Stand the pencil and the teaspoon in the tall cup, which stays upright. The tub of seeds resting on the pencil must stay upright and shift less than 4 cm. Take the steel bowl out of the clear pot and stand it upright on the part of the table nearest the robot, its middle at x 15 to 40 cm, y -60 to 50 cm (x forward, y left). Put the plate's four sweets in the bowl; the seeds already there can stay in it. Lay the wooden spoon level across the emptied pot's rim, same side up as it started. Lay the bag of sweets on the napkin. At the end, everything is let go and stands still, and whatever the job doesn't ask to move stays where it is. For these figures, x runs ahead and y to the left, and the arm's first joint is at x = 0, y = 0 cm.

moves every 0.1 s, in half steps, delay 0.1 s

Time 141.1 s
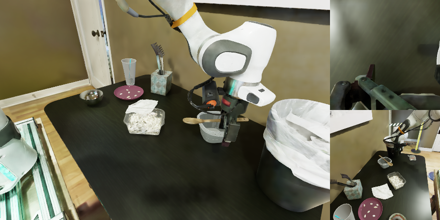C535 R556600351501600496519504598088e455472344

R463500411509518500500
R468500413509518500500
R473500413509516500500
R475500414509514500500
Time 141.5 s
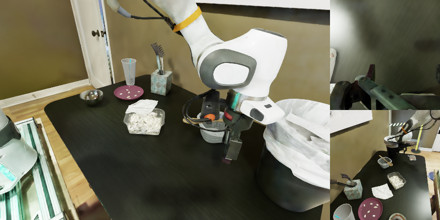C535 R554602335501600495529504596088e455471339

R480502414509512500500
R480504414509512500500
R484506414509512500500
R486510413509514500500
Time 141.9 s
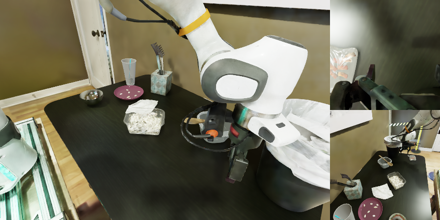C535 R554603323500600496536504593088e456471335

R489514414506514499500
R490516413506514499500
R493518414506512499500
R499518416506512499500
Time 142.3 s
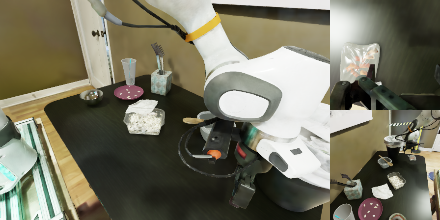C535 R552604306500600496545504589088e458472330

R502518414506512499500
R506518412508512498500
R506516417508512498500
R505512442506508499500
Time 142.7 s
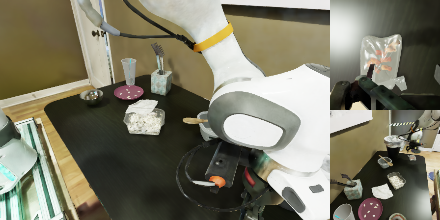C535 R552607292500600496552503585088e460474325

R506522459505508497500
R509532478507506496500
R510538484507506496500
R512538483504506496500
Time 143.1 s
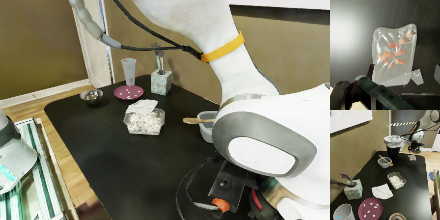C535 R553609284500600497557503582088e462477322

R512532483504504496500
R509526487506504495500
R509520491506504495500
R508516494507504496500
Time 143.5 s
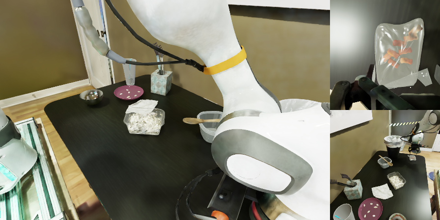C535 R554615281501600496559503581088e465481321

R502510499508502498500
R494506505507502501500
R491502509508500503500
R492500511508500503500
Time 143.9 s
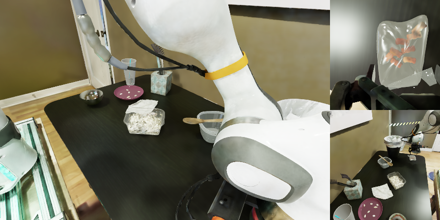C535 R554617279501600496560503580088e466483321

R492500511508500503500
R492498511508500503500
R492498511508500503500
R492498511508500503500
R495498509507500501500
R496498506506500499500
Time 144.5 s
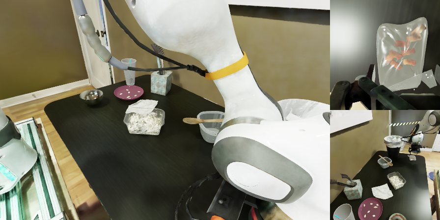C535 R553617280500600497561503579088e466483321

R497498504
R498498501
R498496501
R499496503
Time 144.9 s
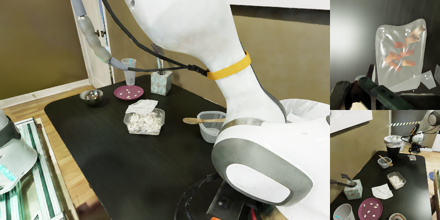C535 R553617280500600499561501579088e466483320

R499496503
R499496503
R498496501
R498496501
R498496501
R496498502
R496498500
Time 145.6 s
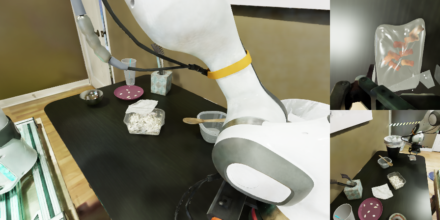C535 R553617281500600499561500580088e466483320

R496500500
R496500500
R503524496499498498500
R513548494498496496500
R512546492
R516560488497498495500
R520566486495498494500
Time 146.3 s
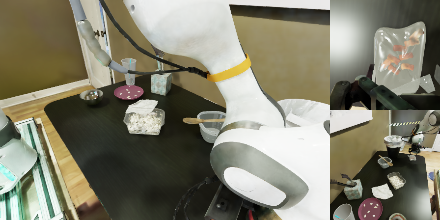C535 R552619281500600501560499580088e466484319

R522556485495498494500
R524554486496498496500
R527552487496498496500
R527544487495498494500
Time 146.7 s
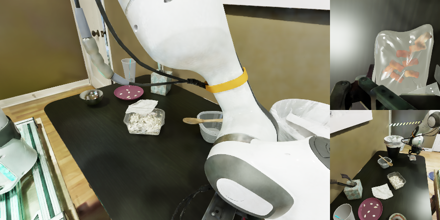C535 R552625281500600501559499581088e468487318

R527542487495498494500
R525542488495500494500
R523540488496500496500
R522540487496500496500
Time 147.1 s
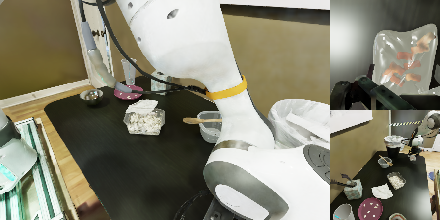C535 R552629281500600501559499581088e469489318

R516534488495500498500
R511528490496500500500
R511524490
R512520492
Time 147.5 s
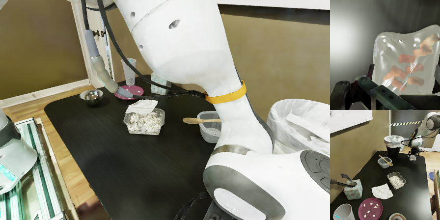C535 R552631281500600501559499581088e470491318

R513518491
R513518491
R513518491
R513518491
R513516491
R511514490
R507508492
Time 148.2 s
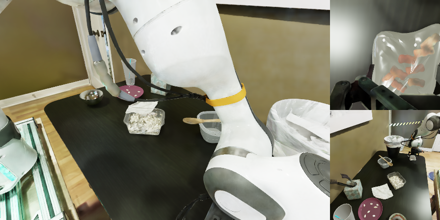C535 R552633281500600501559500581088e470493318

R505502493
R502498495
R501496497
R498496501
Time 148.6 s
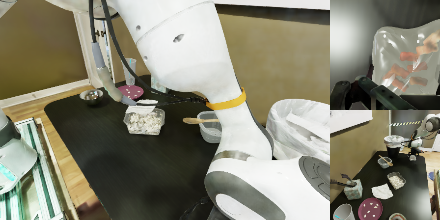C535 R553634280500600500559500581088e471494318

R497498504
R497498504
R497498504
R497498504
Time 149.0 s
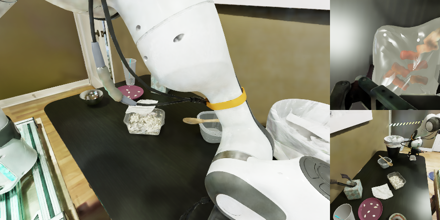C535 R554634280500600499559500581088e471494318

R497498504
R497498504
R496498502
R496498500
R495498498
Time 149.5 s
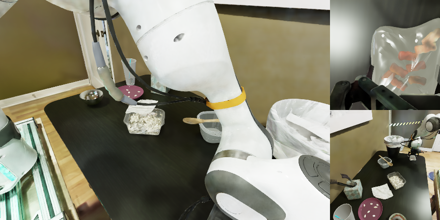C535 R554634280500600499559500581088e471494318

R495498498
R496498500
R496498500
R496498502501498502460
R496498502501498502460
R498498501500498500460
R498498501501498502460
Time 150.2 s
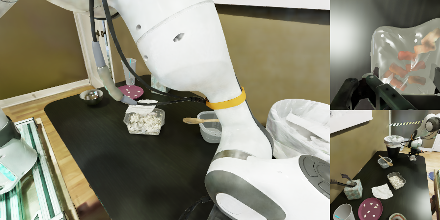C535 R554634280500600499559500581074e471494318

R495502498501500502460
R496500500501500502460
R496500500501500502460
R496500500
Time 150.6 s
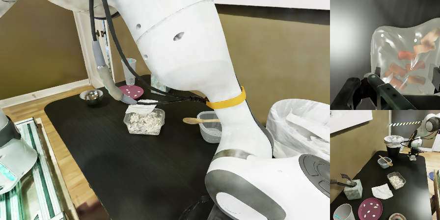C535 R554633280500600499559501581071e471494318

hold
hold
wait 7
R500466500
R500432500
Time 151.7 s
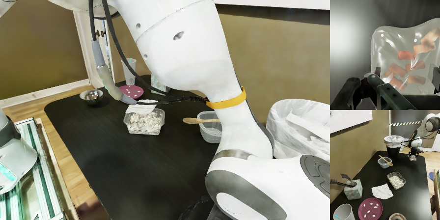C535 R553633280500600500559501580071e470493318

R498396510499498498490
R495368522
R481386552499496498490
R466416575
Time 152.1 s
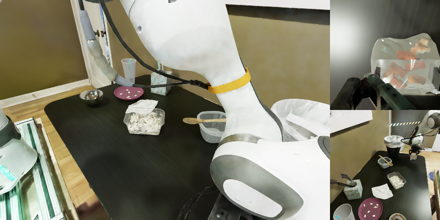C535 R553622281499600500558501581071e467486319

R455446589
R464472567
R468476561496500497490
R473474558495500494490
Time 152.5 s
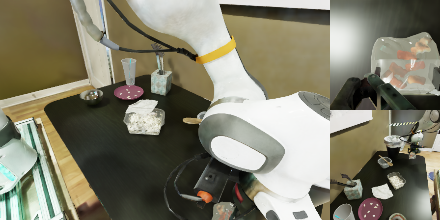C535 R547614293497600502557500582071e462476325

R474468564495500494490
R483468551494500492490
R484466557494500492490
R483464560496500491490
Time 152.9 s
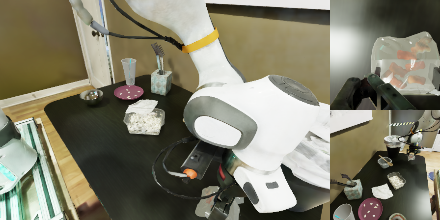C535 R541612303496600502555501583071e458471329

R478462569496502491490
R487468551496502491490
R486466554496502491490
R486464558496502491490
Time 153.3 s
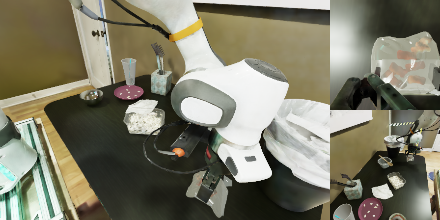C535 R535610313496600502554501584071e453466333

R482462567495500489490
R493466553495502489490
R491466558495502489490
R490466561496502491490
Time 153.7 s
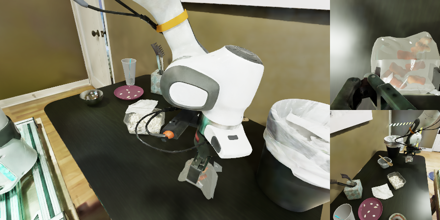C535 R530607323496600501553501584071e448462336

R485464568496500491490
R495468554497502490490
R494468556496502488490
R493468562496502488490
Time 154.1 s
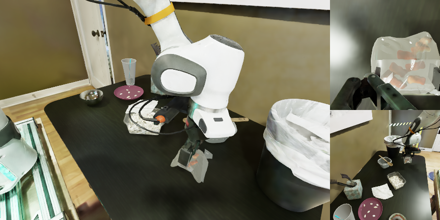C535 R525605333495600500552502585071e443459339

R488466571496502488490
R497468557499502489490
R497468562499502489490
R495468563499502489490
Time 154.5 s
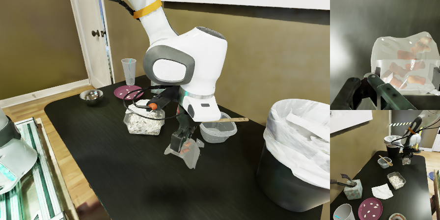C535 R519603343495600500552503586071e438456341

R492468573498502487490
R500472558498502487490
R498472563499502489490
R496470569499502489490
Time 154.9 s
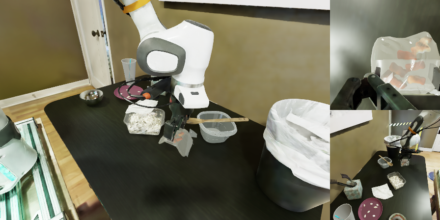C535 R515601352495600499551503586071e434454343

R492470578501502488490
R501472564501502488490
R498472568501502488490
R496474573501502488490
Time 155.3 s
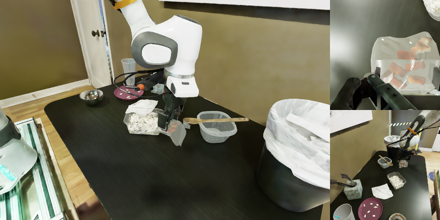C535 R509599363495600499550504587071e430453345

R493474584501502488490
R500476572502502490490
R497476575504502489490
R496476578504502489490
